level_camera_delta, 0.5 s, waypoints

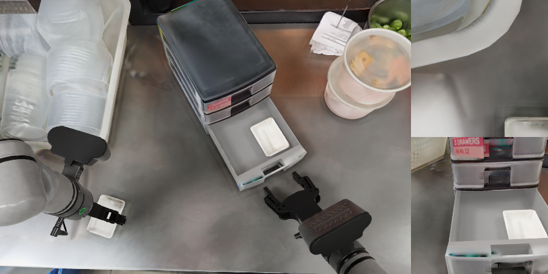R 123 681 149, -36 58 73, 89 0 45, 61. L -245 683 95, 0 100 0, 95 1 -30, 61. Camera 713, -5 93 36, 100 5 0

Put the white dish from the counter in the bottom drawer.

R500500500500500500501 L501501500500500499482
